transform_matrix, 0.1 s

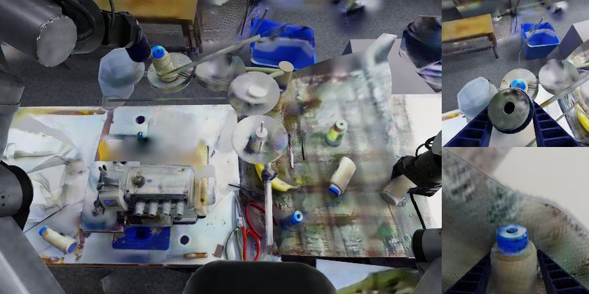R 385 -532 16, 3 -4 -100, -74 -68 0, 59. L 596 217 468, 66 -19 -72, -28 -96 -1, 46. Camera 150 -1 938, 36 5 -93, 2 -100 -4
right matrix: 0.675 -0.737 0.033 0.385 -0.736 -0.676 -0.036 -0.532 0.049 0.000 -0.999 0.016; gripper: 0.059
left matrix: 0.694 -0.277 0.665 0.596 -0.206 -0.961 -0.185 0.217 0.690 -0.008 -0.724 0.468; gripper: 0.046

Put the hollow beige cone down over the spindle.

right matrix: 0.678 -0.735 0.033 0.386 -0.734 -0.679 -0.035 -0.531 0.048 -0.001 -0.999 0.016; gripper: 0.016
left matrix: 0.695 -0.202 0.690 0.624 -0.152 -0.979 -0.134 0.271 0.703 -0.012 -0.711 0.441; gripper: 0.001
